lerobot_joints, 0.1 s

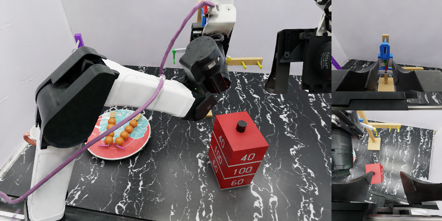R joints 33 62 76 -49 17 13, 272 -174 306, 82 18 -54, 21 -98 -1, 90. L joints -50 117 82 66 -54 26, 451 3 308, 95 15 28, 16 -99 1, 40. Camera -106 12 552, 72 13 -68, 16 -99 -2
{"right_j1.pos": 33.4, "right_j2.pos": 61.7, "right_j3.pos": 75.7, "right_j4.pos": -48.7, "right_j5.pos": 16.8, "right_j6.pos": 12.9, "right_grip.pos": 100, "left_j1.pos": -49.6, "left_j2.pos": 117.1, "left_j3.pos": 82.3, "left_j4.pos": 65.7, "left_j5.pos": -54.1, "left_j6.pos": 26.4, "left_grip.pos": 44}

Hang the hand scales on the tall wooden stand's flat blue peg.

{"right_j1.pos": 33.4, "right_j2.pos": 61.7, "right_j3.pos": 75.7, "right_j4.pos": -48.7, "right_j5.pos": 16.8, "right_j6.pos": 12.9, "right_grip.pos": 100, "left_j1.pos": -49.1, "left_j2.pos": 117.7, "left_j3.pos": 83.2, "left_j4.pos": 65.4, "left_j5.pos": -53.9, "left_j6.pos": 26.2, "left_grip.pos": 28}
